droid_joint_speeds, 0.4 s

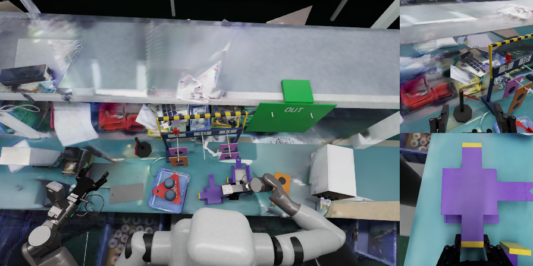R joints 11 61 -44 -125 -1 32 60, 230 -115 37, -6 48 -88, 99 13 0, 32. L joints 63 28 -93 -125 -64 35 -59, 257 447 396, 89 -37 -26, -37 -93 3, 70. Camera 77 54 1222, 39 -1 -92, 2 -100 2

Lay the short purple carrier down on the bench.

[0.04, 0.04, 0.03, -0.06, 0.06, 0.03, 0.03, 1.00, 0.00, 0.00, 0.00, 0.00, 0.00, 0.00, 0.00, 0.00]
